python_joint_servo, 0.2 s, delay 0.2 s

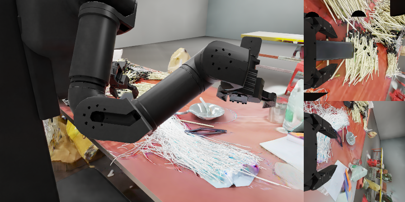R joints 27 -21 -49 -133 -10 52 63, 372 -438 231, 74 34 -58, 41 -91 -3, 108. L joints 12 13 -1 -117 67 44 71, 392 273 16, 40 28 -87, 58 -81 1, 104. Camera -306 -758 528, 60 69 -39, 75 -66 0
right.servo_j([0.471, -0.366, -0.850, -2.329, -0.175, 0.902, 1.093])
right.gripper.move(0.108)
left.servo_j([0.212, 0.229, -0.018, -2.043, 1.173, 0.765, 1.239])
left.gripper.move(0.104)

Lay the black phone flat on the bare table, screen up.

left.servo_j([0.210, 0.229, -0.015, -2.042, 1.173, 0.767, 1.238])
left.gripper.move(0.040)
